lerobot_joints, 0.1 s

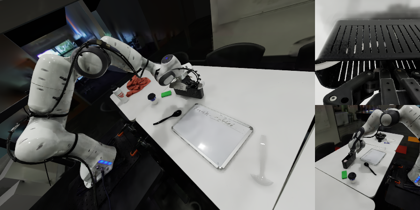R joints -4 56 -2 -91 23 169 -31, 766 -83 94, 40 3 -91, -6 100 1, 4. Camera 250 -541 610, 30 72 -63, 66 -63 -41
{"j1.pos": -3.8, "j2.pos": 55.6, "j3.pos": -2.0, "j4.pos": -90.9, "j5.pos": 22.7, "j6.pos": 168.7, "j7.pos": -31.1, "grip.pos": 5}

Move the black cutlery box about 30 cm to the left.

{"j1.pos": -3.5, "j2.pos": 55.2, "j3.pos": -2.4, "j4.pos": -91.3, "j5.pos": 22.5, "j6.pos": 168.4, "j7.pos": -31.3, "grip.pos": 36}
